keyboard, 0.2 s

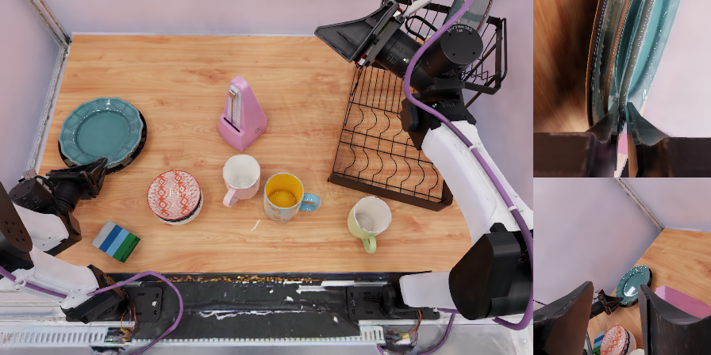R 110 439 440, -78 -15 61, 36 69 63, 40. L -394 781 352, 4 40 92, -3 -92 40, 6. Camera 819, 2 93 37, 100 -2 0

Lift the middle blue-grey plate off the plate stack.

L> d1 r11 w1 x6
